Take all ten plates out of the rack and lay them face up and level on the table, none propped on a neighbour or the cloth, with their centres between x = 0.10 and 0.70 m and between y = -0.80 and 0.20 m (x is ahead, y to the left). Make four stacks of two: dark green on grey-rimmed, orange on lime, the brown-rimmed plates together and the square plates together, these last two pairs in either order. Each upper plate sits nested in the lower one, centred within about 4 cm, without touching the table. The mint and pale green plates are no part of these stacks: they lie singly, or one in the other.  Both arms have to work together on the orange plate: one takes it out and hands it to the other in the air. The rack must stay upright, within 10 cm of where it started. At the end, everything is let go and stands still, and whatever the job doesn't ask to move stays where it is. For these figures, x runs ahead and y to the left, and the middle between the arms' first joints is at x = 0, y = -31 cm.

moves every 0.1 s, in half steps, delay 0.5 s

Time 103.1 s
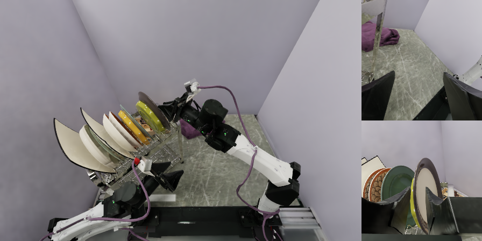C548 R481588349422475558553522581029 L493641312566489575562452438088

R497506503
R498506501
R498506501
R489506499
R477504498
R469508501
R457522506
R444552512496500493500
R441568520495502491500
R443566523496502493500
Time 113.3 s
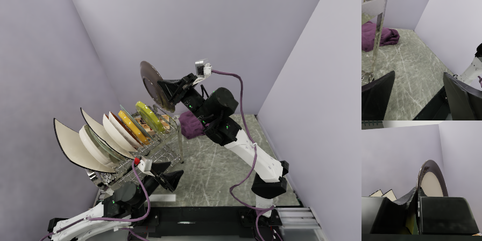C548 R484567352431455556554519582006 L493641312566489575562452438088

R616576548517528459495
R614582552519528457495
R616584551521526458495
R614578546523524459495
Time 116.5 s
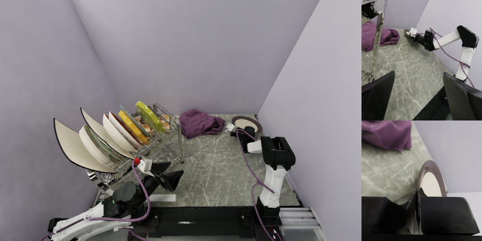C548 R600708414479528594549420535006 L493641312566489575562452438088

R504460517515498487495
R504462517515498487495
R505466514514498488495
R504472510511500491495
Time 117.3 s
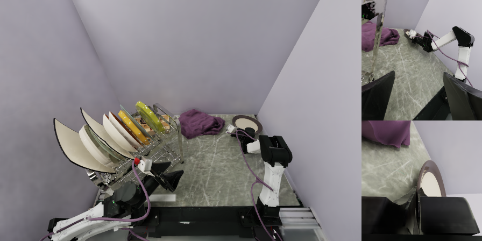C548 R601707417478522595545416530006 L493641312566489575562452438088

R502504499
R502504499
R502504499
R502504499
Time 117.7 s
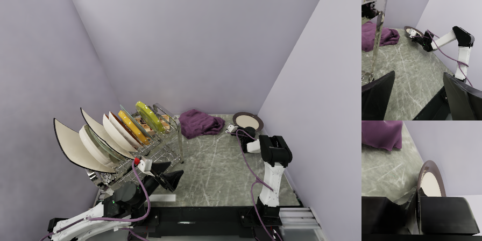C548 R602704418479519596541413527006 L493641312566489575562452438088

R500504497
R500504497
R500504497
R500504497
R499504498
R499504498
R499504498
R502504499
R500504497
R497514497500492503495
R495524497501484504495
R493542495502474506495
R489552494505468509495
R485548495505472506495
R480534499508476503495
R479522503508484503495
R480528501503488503495
R479532497498490504495
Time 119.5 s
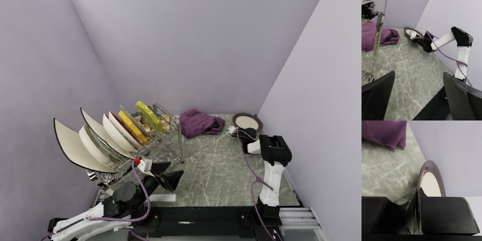C548 R603710417473520594542414530006 L493641312566489575562452438088

R481536493491490505495
R480552486482492507495
R479570479475492511495
R478582474471492512514
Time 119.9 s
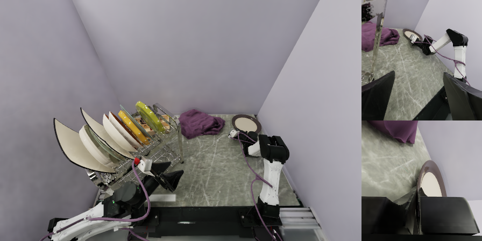C548 R604714417467515593541413528006 L493641312566489575562452438088

R478594469466492513511
R478586472469492513510
R479578476471492512500
R471566472472494511500
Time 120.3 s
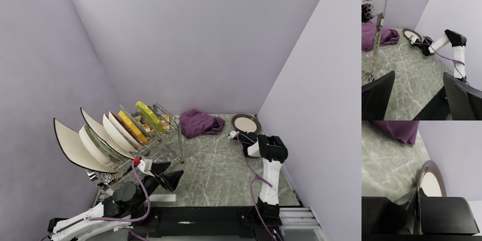C548 R603715417467513594541413527006 L493641312566489575562452438088

R462552469474494510500
R447536464477494510500
R433520457478494508500
R432502453478496508500
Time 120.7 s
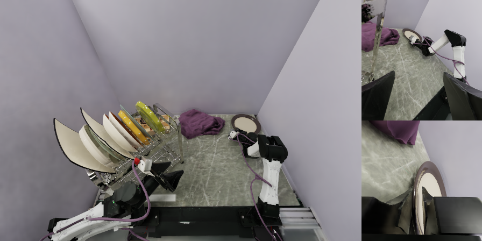C548 R603714417467513593540412526017 L493641312566489575562452438088

R439490455477498507500
R446488454472498511511
R451494453466498513511
R433498444454490527509
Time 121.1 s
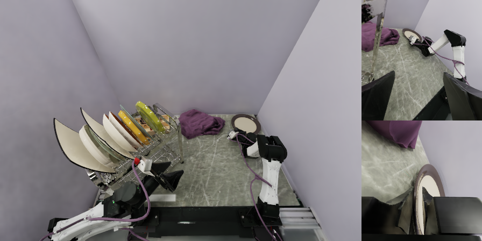C548 R599712416465510593539411525017 L493641312566489575562452438088

R416502438444482536500
R394500430431472549500
R381500424422462557500
R368508419412454561500
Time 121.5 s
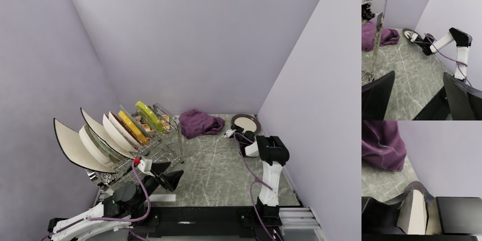C548 R590694414462501592537408516027 L493641312566489575562452438088

R361514417406450563500
R360510418402446561500
R360506415399446561500
R363502413395444557500
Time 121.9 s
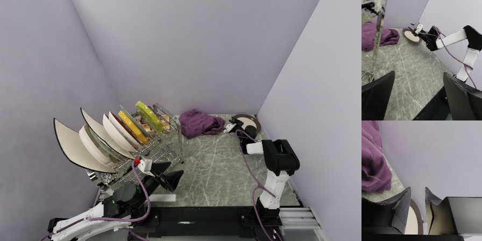C548 R579673409453495588546414520028 L493641312566489575562452438088

R365500408393444554500
R368496406389444549500
R369494404388444545500
R373490403385444539500
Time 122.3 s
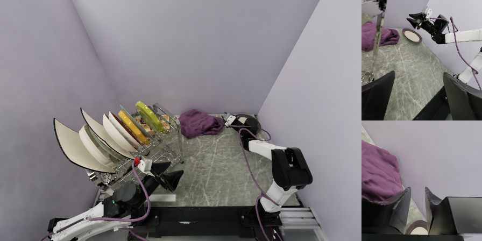C548 R560654401434493574557431545028 L493641312566489575562452438088

R375486405386444533500
R378484405385444529500
R379486409383444525500
R380496417381444519500
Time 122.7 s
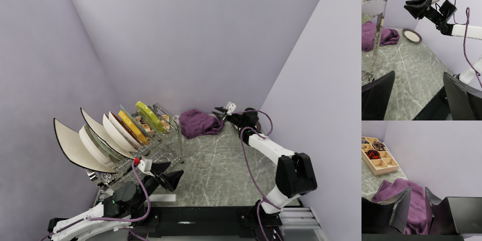C548 R541636392418489556554457572028 L493641312566489575562452438088

R376508428377444511500
R374516435376444507500
R373512436378444503500
R370518436382448499500
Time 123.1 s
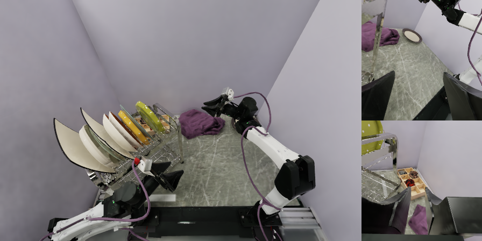C548 R524614379408481533537482591028 L493641312566489575562452438088

R365520437388450494500
R372546450399460487500
R378568466408470482500
R398596493420484475500
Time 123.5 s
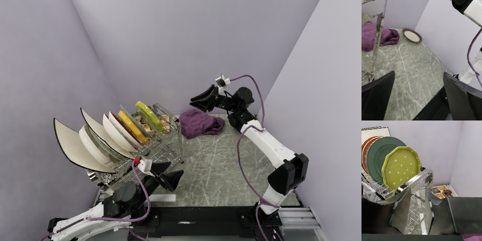C548 R506597366404474511509509599028 L493641312566489575562452438088

R414606514430494471500
R438604530440498470500
R454598535445502471500
R462594538448502471500
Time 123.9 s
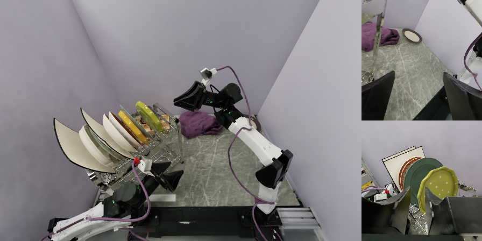C548 R490587351406467493483529594028 L493641312566489575562452438088

R462594536448500471500
R464594534448500471500
R464596534450498470500
R465594533452498470500
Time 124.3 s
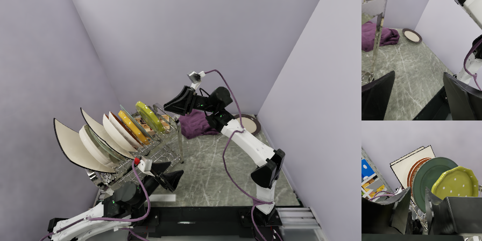C548 R484589348406466492480536591028 L493641312566489575562452438088

R468588528459498472500
R479570518466500476500
R489548509476500481500
R497528503485500486500
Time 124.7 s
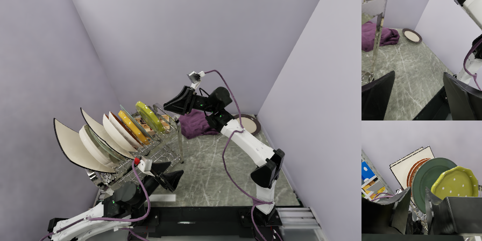C548 R483590349406466494480540589028 L493641312566489575562452438088

R502514499492500491500
R503506497496500495500
R505498496
R505494496
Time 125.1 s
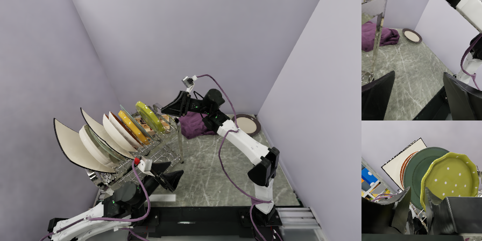C548 R479599352403474498484554582028 L493641312566489575562452438088

R503492495
R505490493
R505490493
R505490493
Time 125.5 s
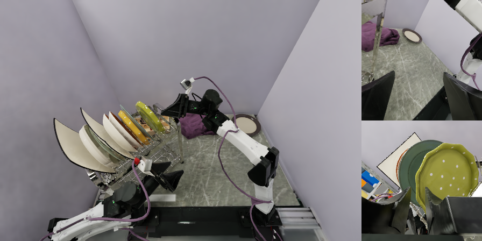C548 R479602353402478500486559579028 L493641312566489575562452438088

R505486493
R505484493
R506484495
R505488496
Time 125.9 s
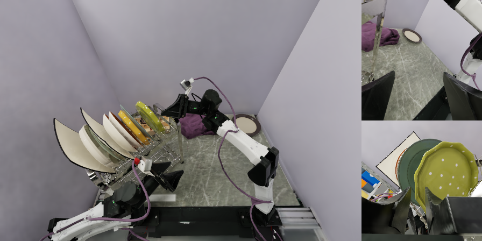C548 R479603353402479500487560579028 L493641312566489575562452438088

R503490497
R502494499
hold
hold
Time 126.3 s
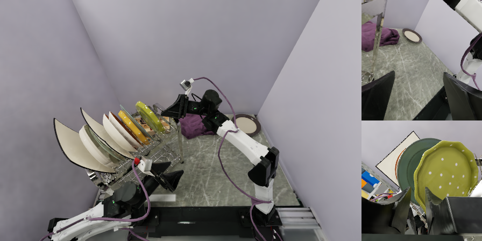C548 R479602353402479500487560579028 L493641312566489575562452438088

hold
hold
hold
hold
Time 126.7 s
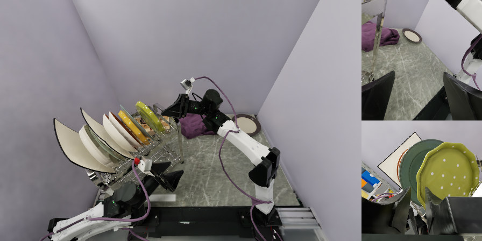C548 R479601352402478500486559580028 L493641312566489575562452438088

R490504495503500500500
R481508490505498503500
R467514484505498503500
R459522480
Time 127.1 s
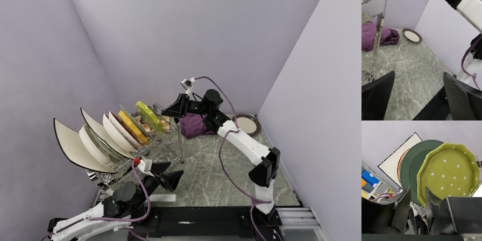C548 R479601352403478500486559580028 L493641312566489575562452438088

R454532487500502500493
R456540496496504498493
R467540508495504497483
R476538515495504497488
R483536520493504495491
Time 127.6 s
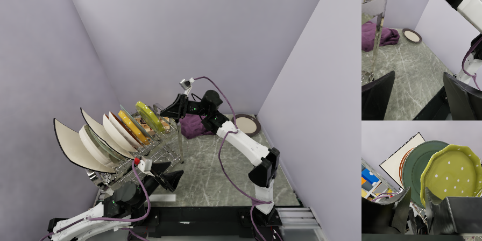C548 R477600348403475497483555582028 L493641312566489575562452438088

R483538520493504495500
R483540520492504494500
R483540520492502494500
R483536517492502494491
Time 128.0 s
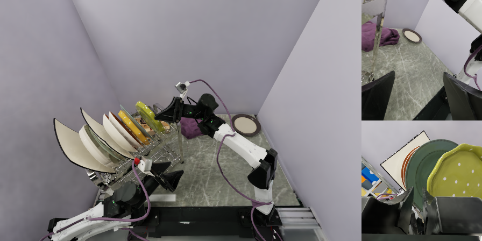C548 R473600345404474496482553583010 L493641312566489575562452438088

R486532515495500494491
R489526512496500495500
R492518507
R494518505
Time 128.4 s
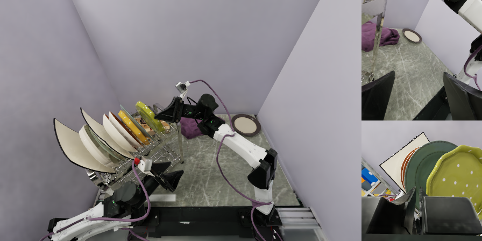C548 R473601346404474497483553583009 L493641312566489575562452438088

R494518505
R503478497505502506500
R512438487515502514500
R518408479520502520500
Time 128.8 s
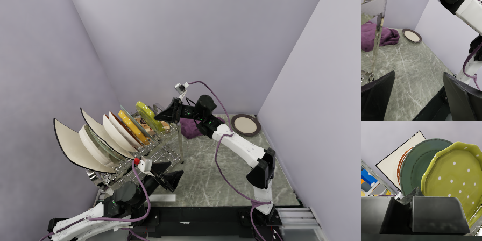C548 R472602347403474498484554582000 L493641312566489575562452438088

R528378471525504526500
R534370463524502524500
R535374459521500521500
R535386459517500517500
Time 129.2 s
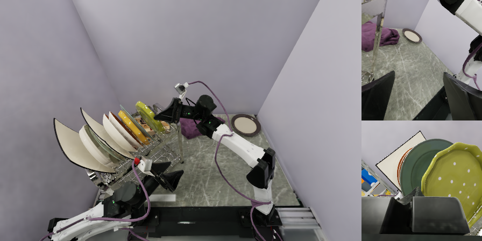C548 R472602347404473498483553583000 L493641312566489575562452438088

R531402462512500514500
R525424468508498509500
R523434469507498508500
R519452476504498505500
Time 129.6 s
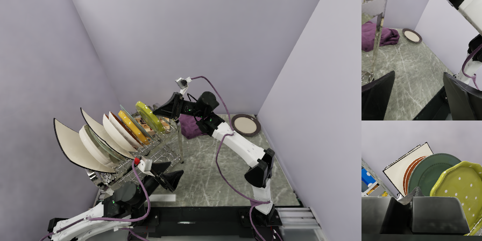C548 R474589345406465496480544588000 L493641312566489575562452438088

R517464477
R517468480
R517470480
R517466480504500505500
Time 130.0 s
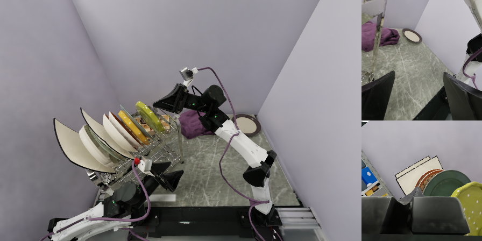C548 R476579342408461494478538590000 L493641312566489575562452438088

R518464479505500506500
R518466479505500506500
R514472483505500506500
R514478485
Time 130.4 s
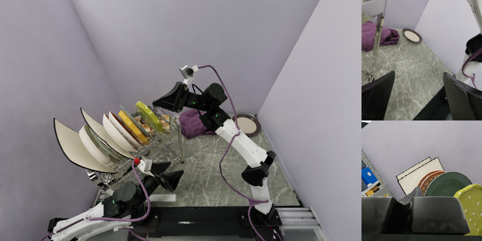C548 R476579342408462494478539589000 L493641312566489575562452438088

R514478488
R514478488
R514478488
R512480489
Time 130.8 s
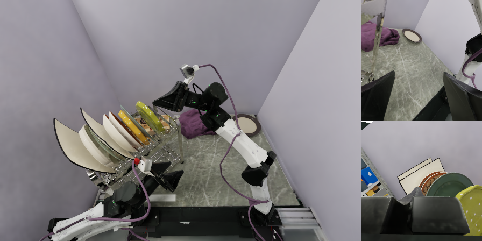C548 R476578341408461494477538590000 L493641312566489575562452438088

R511484491
R506492495
hold
R495506504
R494510508
R494512508
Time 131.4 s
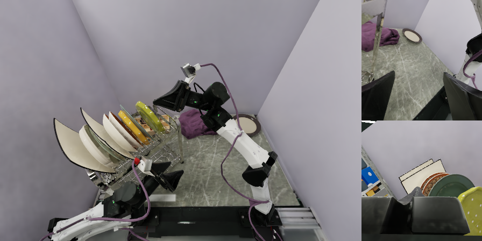C548 R478575339409460493477537590000 L493641312566489575562452438088

R492512507
R492512507
R492512507
R492512507
